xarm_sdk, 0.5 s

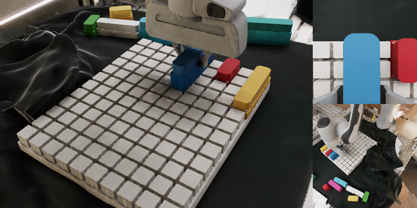R 561 -85 77, 0 -1 -100, -3 -100 1, 31. Camera 73 -330 425, 62 44 -65, 53 -84 -6
arm.set_servo_cartesian([561.3, -85.1, 76.9, 179.5, 0.1, -1.5])
arm.set_gripper_position(339)

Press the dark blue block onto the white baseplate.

arm.set_servo_cartesian([565.3, -84.5, 71.3, 179.7, 0.0, -1.4])
arm.set_gripper_position(0)
